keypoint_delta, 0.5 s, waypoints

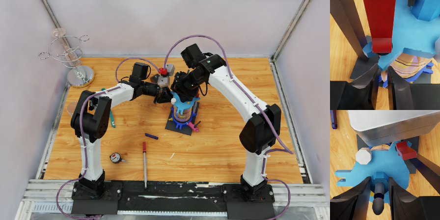R 60 765 508, -49 86 15, 29 0 96, 26. L 21 844 549, 96 28 -6, -6 0 -100, 10. Camera 962, -2 86 50, 100 2 0

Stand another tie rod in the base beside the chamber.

R499505500508500525493500476 L501501499499500489500500512
